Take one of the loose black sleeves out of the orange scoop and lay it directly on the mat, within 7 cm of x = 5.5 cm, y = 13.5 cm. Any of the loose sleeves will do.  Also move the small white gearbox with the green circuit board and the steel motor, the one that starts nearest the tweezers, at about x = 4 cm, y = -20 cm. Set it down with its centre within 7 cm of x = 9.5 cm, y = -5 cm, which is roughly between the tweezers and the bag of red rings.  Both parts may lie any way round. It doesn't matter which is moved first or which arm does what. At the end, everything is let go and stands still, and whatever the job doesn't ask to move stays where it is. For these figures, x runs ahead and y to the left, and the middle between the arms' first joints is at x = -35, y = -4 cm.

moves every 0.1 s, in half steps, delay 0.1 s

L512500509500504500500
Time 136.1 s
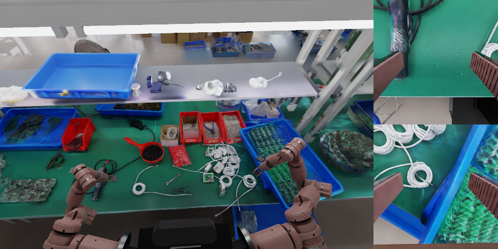C550 R600754383500595531572478566081e639724344 L379769367499597526600499506081e358742320

R498504498 L521500517500510500500
R498502498 L536498528500516500488e483476519
L548498537502518500488e481470525
L557496547502524500479
L571496556502530500486
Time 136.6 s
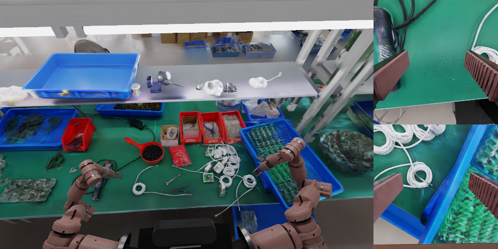C550 R600754384500595531572478566081e639723344 L389769375503596527600499492068e358737325

L580494563502534500478
L588494567502536500485
L588496569502536500477
L590498569502536500485
L579502563502532500482
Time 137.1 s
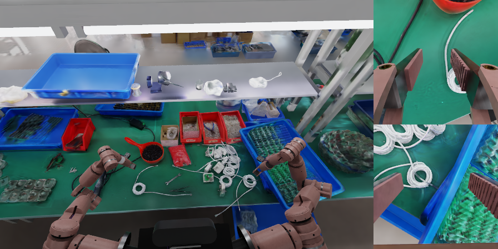C550 R600754384500595531572478566081e639723344 L415768394513596526589500455029e368728338

L575506556500530498490
L559510546500522498494
L546510537502518500500
L535510526500514500500
L525508521500510500500
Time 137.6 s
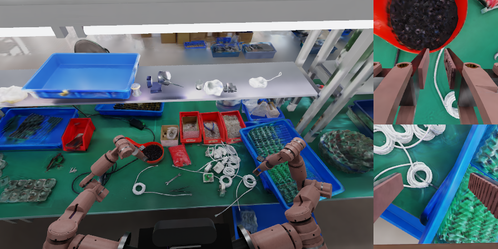C550 R600754384500595531572478566081e639723344 L431770406518596523577500437020e377721345

L517506515500508500500
L511506511
L504504506
hold
hold
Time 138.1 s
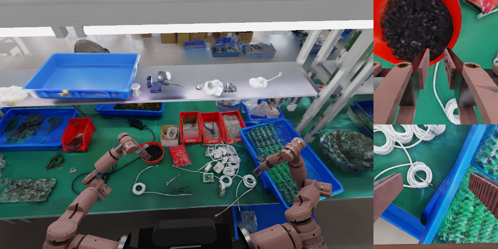C550 R600754383500595531572478566081e639723344 L434770408519596522575500434020e380719346

hold
L498502500
L498502500
L503508510
L509514523
L512528529
L516538531
L509540519
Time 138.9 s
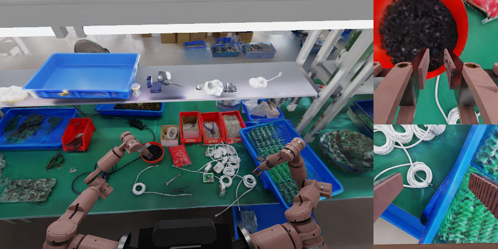C550 R600754383500595531572478566081e639723344 L436776414520596522575500434020e383718347

L506540508
L502536502
L500528500
L500522500
L500516500
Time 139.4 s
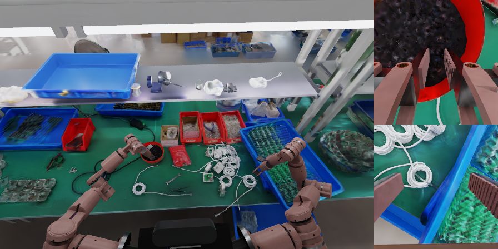C550 R600754383500595531572478566081e639723344 L437783416520595522575500434020e385720346

L500510500
L502508500
L500504500
hold
hold
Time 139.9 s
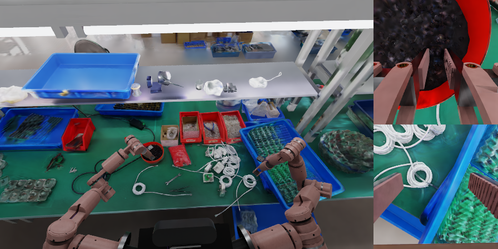C550 R600754383500595531572478566081e639723344 L437786416520596522575500434020e385721346

hold
L500500500500502500480
L500500500500502500480
L500500500500500500490
L500500500500500500493
L500500500500500500493
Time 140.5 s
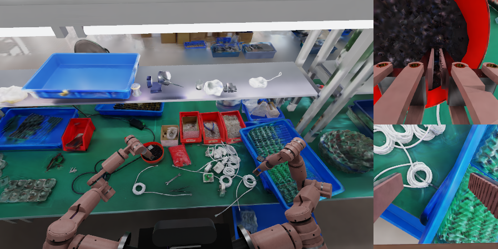C550 R600754383500595531572478566081e639723344 L438786416520595522574500433007e385721346

L500500500500500500493
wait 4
L500486500
L500474500
L502456496
L502442492
L510450463
L518460433
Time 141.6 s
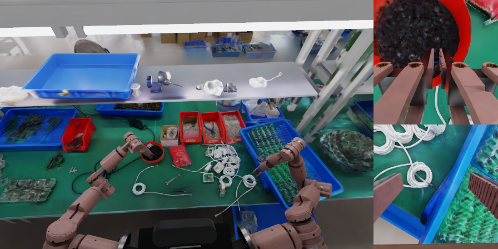C550 R600754383500595531572478566081e639723344 L438774412519595522575500434007e384720346

L524486403
L529500387
L526534391
L526562403
L516572431
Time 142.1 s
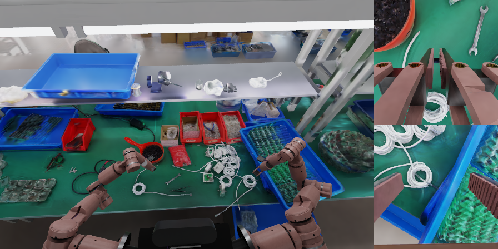C550 R600754383500595531572478566081e639723344 L444776388520595523575500434007e383731340

L511576455
L506564470
L503550478
L503538486
L501530490
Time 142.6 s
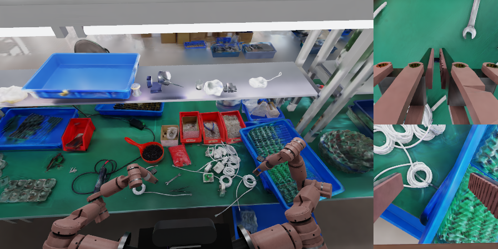C550 R600754383500595531572478566081e639723344 L447793378520595522574500433007e381742330

L500522496
L500518498
L500512500
L500508498
L500504500
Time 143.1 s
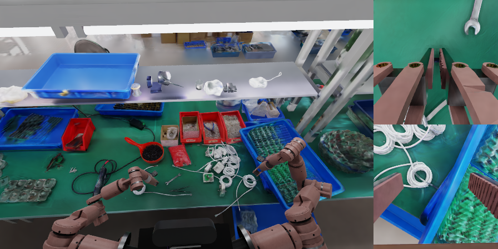C550 R600754383500595531572478566081e639723344 L447797377520595522575500433007e380744328

hold
hold
hold
L500500500500500500515
L500500500500500500515
L500500500500500500512
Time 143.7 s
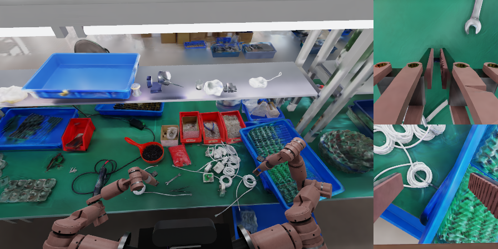C550 R600754383500595531572478566081e639723344 L447798377520596522575500433018e380744328

hold
hold
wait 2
L500484500
L500468498
L494448494
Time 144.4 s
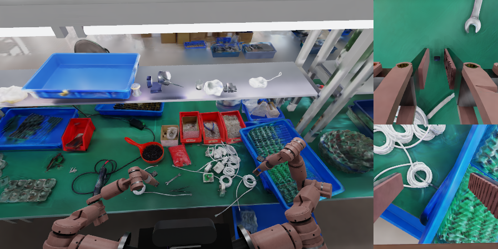C550 R600754383500595531572478566081e639723344 L446796377519596522575500433020e380744329

L489432487
L477432477
L468436466
L472452468
L479468477
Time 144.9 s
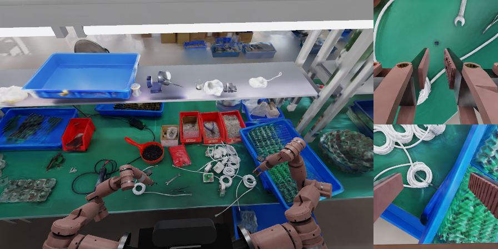C550 R600754383500595531572478566081e639723344 L441779370519596522575500433020e380740332

L491486489
hold
hold
hold
R484504501500504502500
R468508500500508502500
